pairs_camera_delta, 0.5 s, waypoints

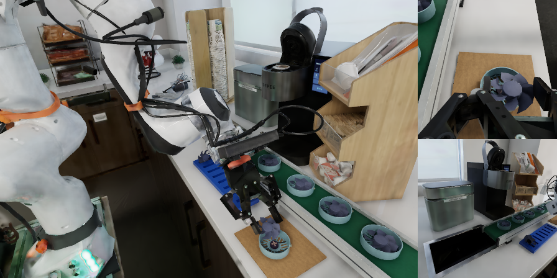R 126 184 531, 43 84 -33, -87 29 -39, 50. Camera 488, -10 -87 -48

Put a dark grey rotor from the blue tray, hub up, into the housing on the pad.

position x=+15 y=+19 z=-3 rotation rx=-4.4 ry=+1.6 rz=-2.7 grip=-40
